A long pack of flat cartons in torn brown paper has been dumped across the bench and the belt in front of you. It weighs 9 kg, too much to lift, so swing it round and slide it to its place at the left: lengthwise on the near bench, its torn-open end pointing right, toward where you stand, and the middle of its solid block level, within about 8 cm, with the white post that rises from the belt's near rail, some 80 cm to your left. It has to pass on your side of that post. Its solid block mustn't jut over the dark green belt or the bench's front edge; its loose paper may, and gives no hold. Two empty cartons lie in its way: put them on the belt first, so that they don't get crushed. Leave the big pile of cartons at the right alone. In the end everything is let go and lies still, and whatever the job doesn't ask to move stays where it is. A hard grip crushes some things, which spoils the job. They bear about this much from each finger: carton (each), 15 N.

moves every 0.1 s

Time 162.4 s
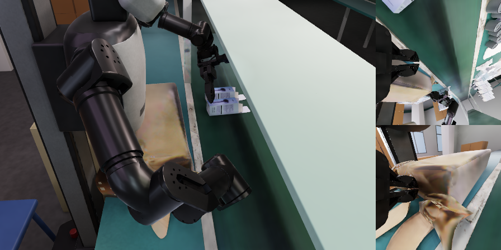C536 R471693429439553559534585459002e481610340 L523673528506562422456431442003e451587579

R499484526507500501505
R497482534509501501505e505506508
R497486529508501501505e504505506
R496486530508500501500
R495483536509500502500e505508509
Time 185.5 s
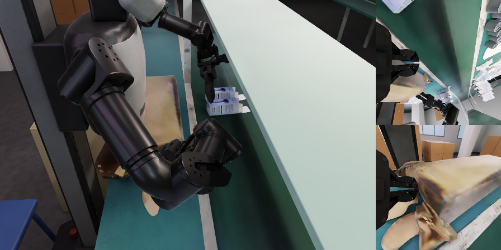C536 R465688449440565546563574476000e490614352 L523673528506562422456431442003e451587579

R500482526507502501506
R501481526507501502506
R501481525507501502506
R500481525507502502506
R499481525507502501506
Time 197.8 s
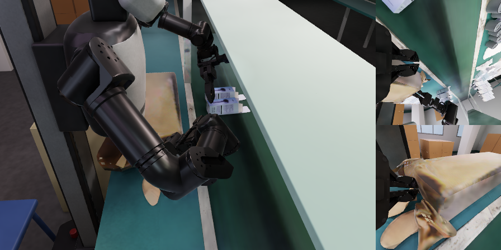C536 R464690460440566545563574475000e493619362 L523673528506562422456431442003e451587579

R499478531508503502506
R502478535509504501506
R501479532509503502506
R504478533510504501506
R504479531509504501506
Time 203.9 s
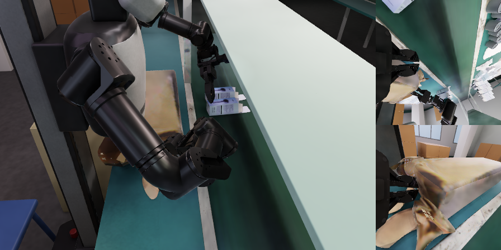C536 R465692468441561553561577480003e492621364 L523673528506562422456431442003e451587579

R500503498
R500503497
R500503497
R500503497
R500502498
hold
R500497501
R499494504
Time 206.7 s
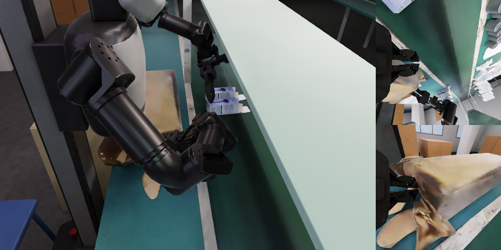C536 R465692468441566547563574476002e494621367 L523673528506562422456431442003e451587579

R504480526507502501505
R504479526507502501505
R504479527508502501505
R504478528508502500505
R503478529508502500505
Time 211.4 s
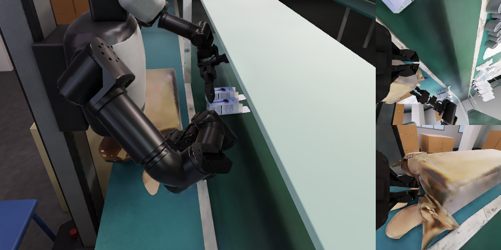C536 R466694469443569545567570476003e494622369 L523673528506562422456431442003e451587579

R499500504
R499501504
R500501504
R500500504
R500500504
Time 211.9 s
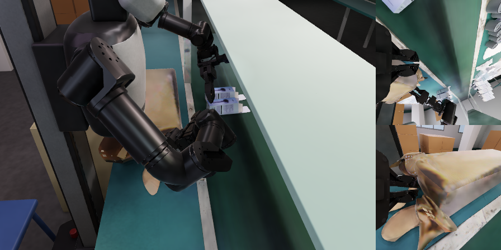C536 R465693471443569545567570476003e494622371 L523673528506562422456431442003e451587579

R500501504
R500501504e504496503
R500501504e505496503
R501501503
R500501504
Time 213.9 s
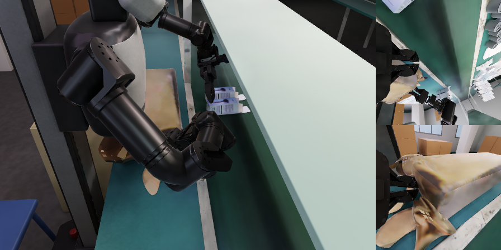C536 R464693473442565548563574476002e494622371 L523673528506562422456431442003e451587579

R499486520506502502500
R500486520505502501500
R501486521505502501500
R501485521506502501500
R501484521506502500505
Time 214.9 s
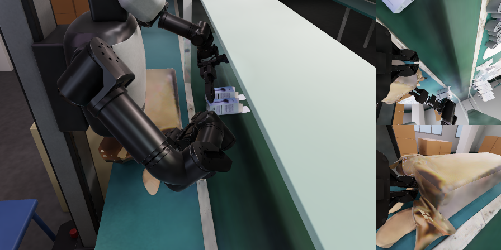C536 R464693473442566548564573477001e494623371 L523673528506562422456431442003e451587579

R501480525507502501505
R500480525507502501505
R500480526507502501505
R501479527507502501506
R501478527507502501506
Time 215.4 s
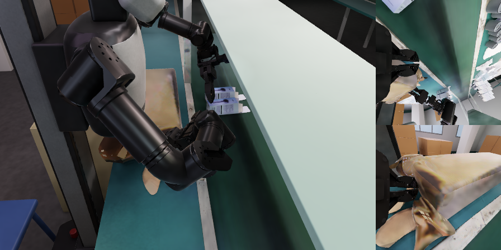C536 R464693473442566548564573477000e494623372 L523673528506562422456431442003e451587579

R501478527508502501506
R500477527508502501506
R500477528508502501506
R500477528508502501506
R500476529508502501506
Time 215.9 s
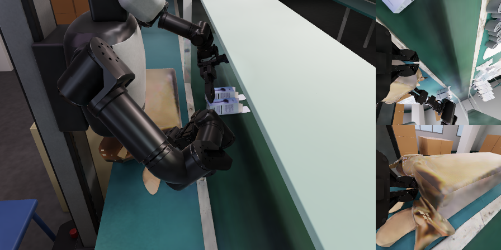C536 R464693474443567547565572477000e494623372 L523673528506562422456431442003e451587579

R500476529508502502506
R499476529509502502506
R499475528509502502506
R499475529509502502506
R499475530509502502506
R498475530509502502506
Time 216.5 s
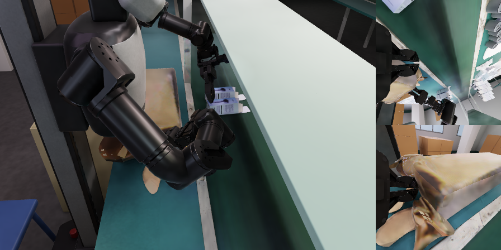C536 R464693475443567547566572478000e494623373 L523673528506562422456431442003e451587579

R498474531509502502506
R498471534510502502506e502500509
R498474532509502502506
R497474531509502502506
R497475531509502502506
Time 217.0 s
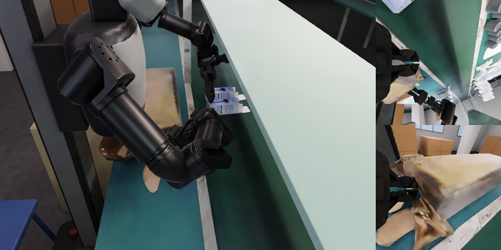C536 R464692476443567548566572478000e495623373 L523673528506562422456431442003e451587579

R496472535509502502506e502501510
R496475532509502502506
R496475530509502502506
R496476528508501502506
R496476529508501502506
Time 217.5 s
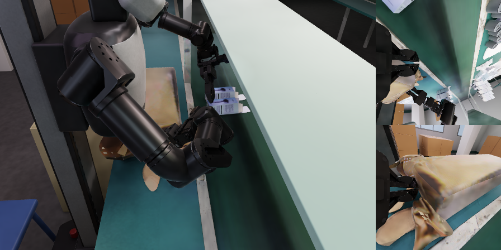C536 R464692478444567548567571479000e495623374 L523673528506562422456431442003e451587579

R495475529508501502506
R496475527508502503506
R495473531509502503506e501501507
R495476529508501502506
R496475528508501502506
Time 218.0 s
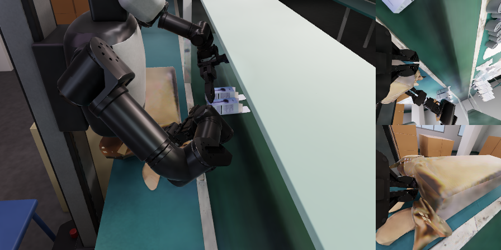C536 R464691479444567548568571480000e495623375 L523673528506562422456431442003e451587579

R496474528508502503506
R497474527508502503506
R496474528509502503506
R496474529509502503506
R495474530509502502506
R495474531509502502506
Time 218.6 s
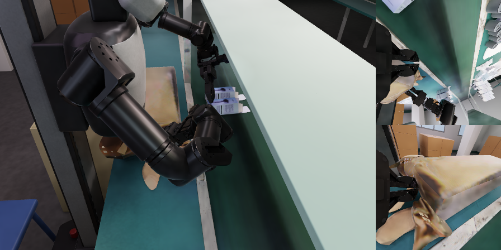C536 R464691479444568548568570480000e495623376 L523673528506562422456431442003e451587579

R495473531509501503506
R495473530509501503506
R494471534510502504506e502501510
R494474532509502503506
R494474530508502503506
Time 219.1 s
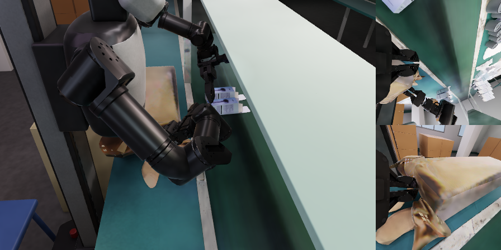C536 R463691482444567549569570481000e495623377 L523673528506562422456431442003e451587579

R494474528508501503506
R494475528508501503506
R494476528508501503506e501501508
R493475529509501503506
R494475528509501502506
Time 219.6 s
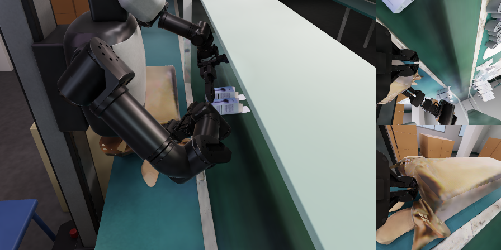C536 R463690483444567549569570482000e495623378 L523673528506562422456431442003e451587579

R495474527508502502506
R495474527508502503506
R495474528508501503506
R494473529509501503506
R494473529509501503506
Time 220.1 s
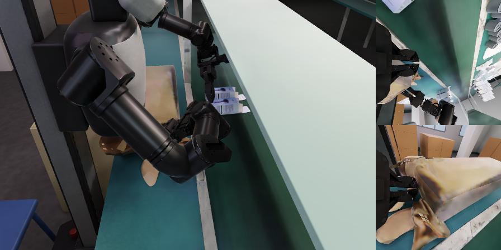C536 R463690483444567549569570483000e496623378 L523673528506562422456431442003e451587579

R494471533510502503506e502500508
R494474530509502503506
R494474529508501503506
R492471536510502503506e502500511
R493475532509502503505e502499508
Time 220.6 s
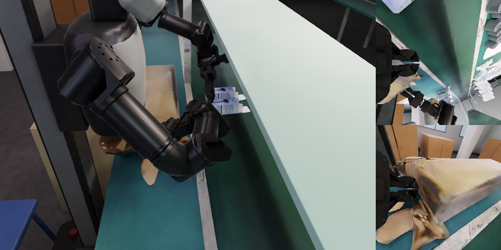C536 R461689485444567549570570484000e496623379 L523673528506562422456431442003e451587579

R495475529508502502506
R498474531509504502506
R498475530509503502506e503498505
R498476529509502502506e504497507
R498476528508502502506
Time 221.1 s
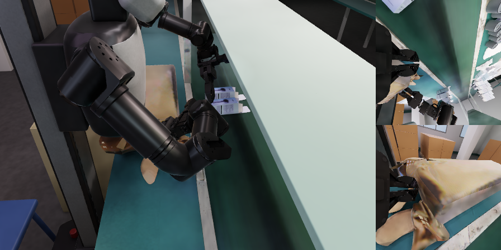C536 R461689486444567549570570485000e496623380 L523673528506562422456431442003e451587579

R498475528508502502506
R498476528508502502506
R498476527508502503506
R498476526508502503506
R497474530509503503506e501500507
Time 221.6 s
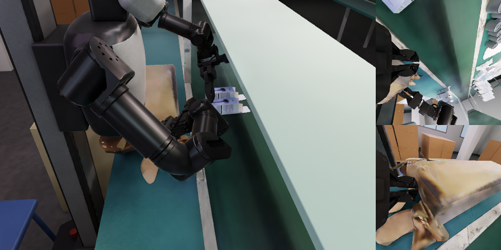C536 R460689487444567549570570485001e496623380 L523673528506562422456431442003e451587579

R500500500500500500506
R500500500500500500506
R500498501501500500506
R500497501501500500505
R500498502501500500505
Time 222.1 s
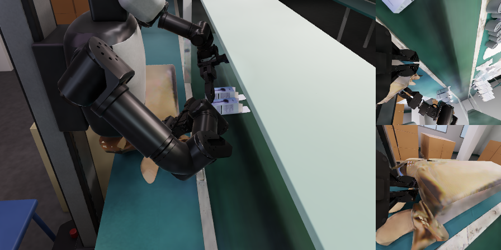C536 R460689487444566550570570486001e497623380 L523673528506562422456431442003e451587579

R500498502500500501505
R500498502500500501505
R500498502501500500505e497503500
R500499502501500500505e497503499
R500498502500501500505
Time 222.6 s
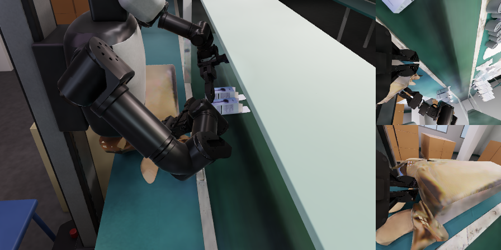C536 R460689487444567549570570486002e496623380 L523673528506562422456431442003e451587579

R500498501500501501505
R500499502501500501505
R500499502501500500505
R500499501500501500505
R500499501500501500505
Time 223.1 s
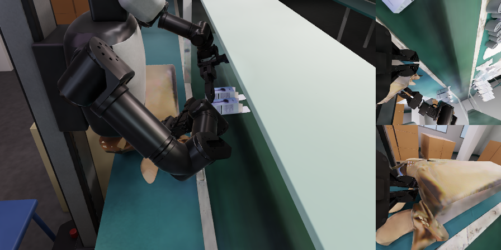C536 R460689487444566550570570486002e496623380 L523673528506562422456431442003e451587579

R500499502500500500505
R500499502500500500505
R500499501500500500505
hold
R500499502
R500500500501501501500
R501502499502502502500
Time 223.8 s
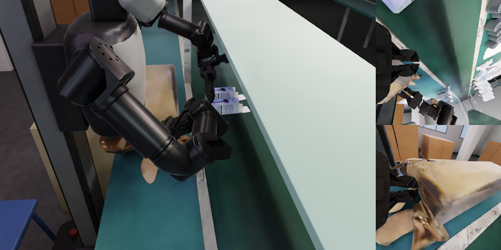C536 R460689487444565551570571486003e496623380 L523673528506562422456431442003e451587579

R502503498502502503500
R502504497501502502500
R502505496500502502500
R502506495500501502500
R502506495
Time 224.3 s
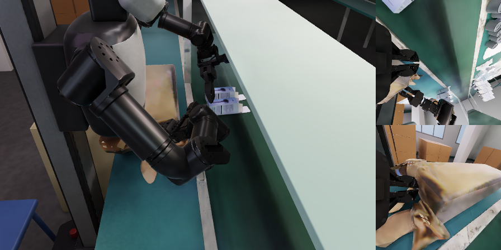C536 R461689486443561554566574487003e495624377 L523673528506562422456431442003e451587579

R502507496
R500508497
R500509498
R499508498
R500508499
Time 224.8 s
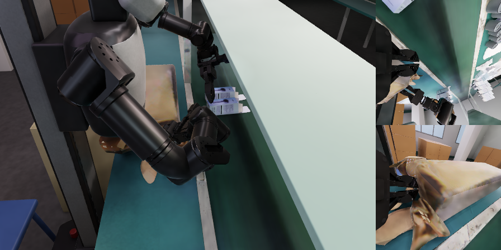C536 R462691487443561554566574487003e495624378 L523673528506562422456431442003e451587579

R500507498
R499505497
R499504497
R499504497
R499504497
R499504496
R499503497
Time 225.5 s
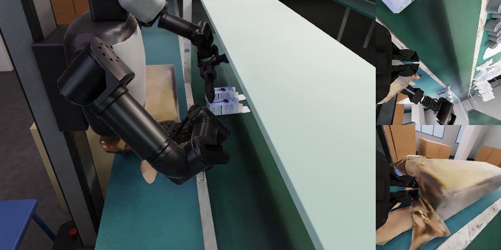C536 R462692487443561554566574487003e495624378 L523673528506562422456431442003e451587579

R500502498
R500502498
hold
hold
hold
R500496503501501500500
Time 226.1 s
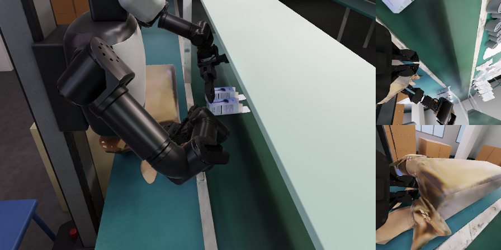C536 R462693486443562554566574486003e495625378 L523673528506562422456431442003e451587579

R499493506
R499491510
R499491512
R499492512
R500490515
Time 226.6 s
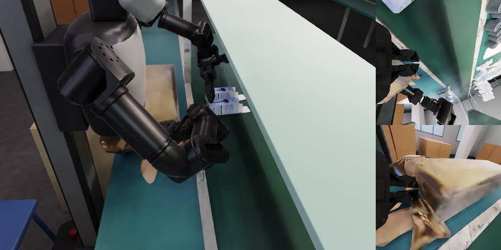C536 R461692487443563552567573484003e495625380 L523673528506562422456431442003e451587579

R501488516504500500500
R501487517505501500500
R501486518505501500500
R502486519505501500500
R502486519505501500500
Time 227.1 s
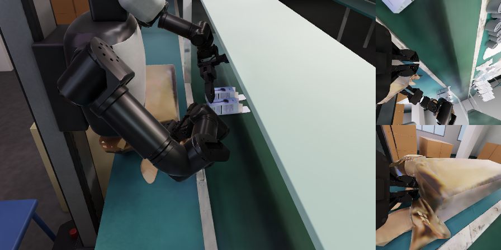C536 R461692487442564551567573485003e495625381 L523673528506562422456431442003e451587579

R502485520506502500500
R502484520506502499500
R503483521506502499500
R503482521506502500500
R503482522506502500500
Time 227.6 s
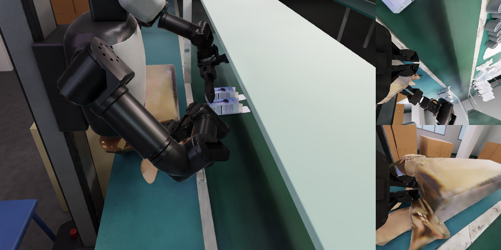C536 R461692487443564551568572485003e495625381 L523673528506562422456431442003e451587579

R503481522507502500500
R503481523507502500500
R503480524507502500500
R503479524507502500500
R503479525507502500500
R503478526507502500500
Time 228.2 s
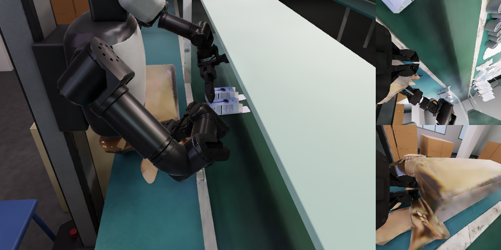C536 R461692487443565551569571486003e495624381 L523673528506562422456431442003e451587579

R503478527508502500500
R504477527508502501500
R504476528508502501500
R504476528508503500500
R504476529509503500500
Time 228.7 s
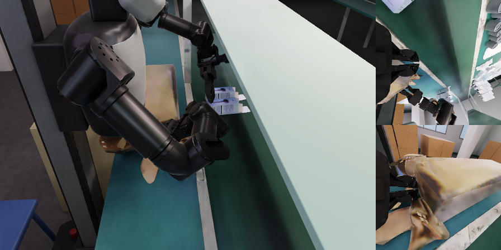C536 R461692487443566550569571486002e496624381 L523673528506562422456431442003e451587579

R504475529509503500500e505495505
R504474530509503501500e505495505
R504474530509503501500
R504474530509503501505
R504473531509503500505
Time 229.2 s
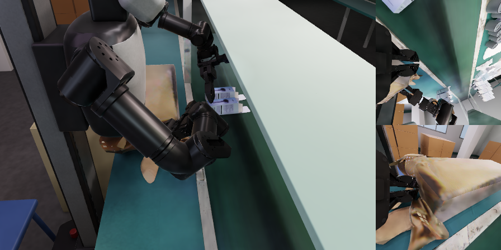C536 R461692488444566550570570486002e496624381 L523673528506562422456431442003e451587579

R503473532510503500505
R503473533510503501505
R503472534510503501505
R502469540511503501500e503498511
R502472536510503501500
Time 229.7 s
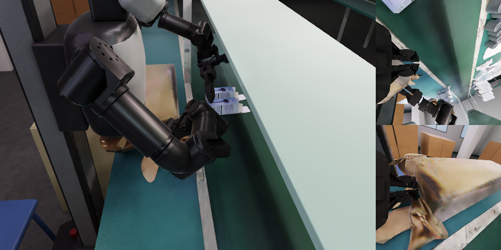C536 R461692489444566550571569488002e496624382 L523673528506562422456431442003e451587579

R502472533510503501500
R506471537511505501500e503498507
R506473534510504501500e504497507
R507466546513505501500e505496510
R504473536510503501500
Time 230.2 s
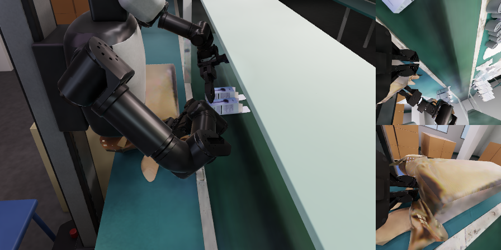C536 R461691490444566551571569488002e497623382 L523673528506562422456431442003e451587579

R505472534510504501500
R504472532509503501500
R503472531509503500500
R503472532510503500500
R503472532510503501500
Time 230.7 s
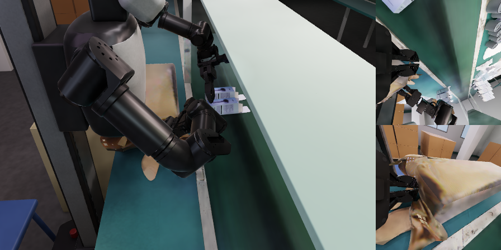C536 R461691491445566551572568489002e497623383 L523673528506562422456431442003e451587579

R503471533510503501505
R503470533510503501505
R503470533510503501505
R503470533510503501505
R503470534510503501505
R503469534510503501505
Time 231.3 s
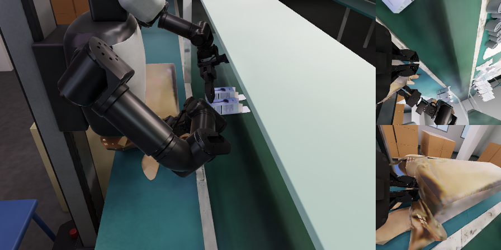C536 R461691492446566552573568489001e497623384 L523673528506562422456431442003e451587579

R503469534510503501505
R503469533510503501505
R503469534511503501505
R503468535511503501506
R502468535511503501506
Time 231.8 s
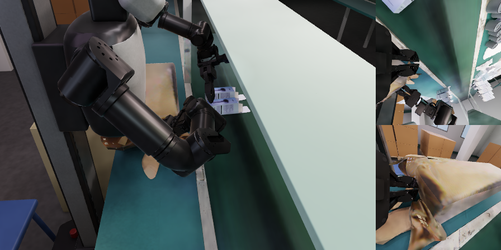C536 R461691493446566552573567490001e497623384 L523673528506562422456431442003e451587579

R502468534510503502506
R502468534510503502506
R501468534510502501506
R501468534510502501506
R501468533511502502506
